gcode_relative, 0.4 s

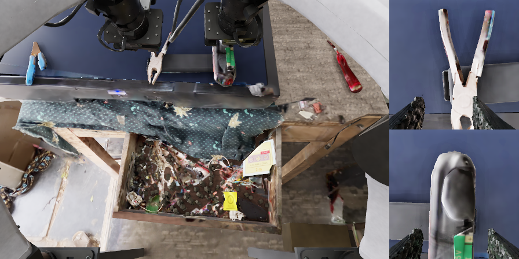R 439 -63 191, 42 1 -91, 1 -100 0, 56. L 433 113 183, 38 -3 -92, -8 -100 0, 42. Camera 49 5 557, 44 0 -90, 0 -100 0

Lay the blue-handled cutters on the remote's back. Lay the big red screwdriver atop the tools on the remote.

T1 G91 G1 X0.4 Y-81.8 Z-2.2 A-0.5 B1.5 C2.0 S55.6
T2 G91 G1 X-10.4 Y87.7 Z9.5 A0.6 B1.3 C5.0 S58.1
